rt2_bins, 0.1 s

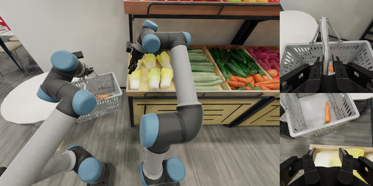R 513 30 412, -2 42 -91, 100 8 1, 49. L 434 306 427, 67 24 -71, 37 -93 4, 17. Camera -102 -26 827, 69 -2 -72, -1 -100 2

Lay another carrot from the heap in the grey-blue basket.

0 126 103 129 127 124 119 107 128 128 128 128 128 128 255
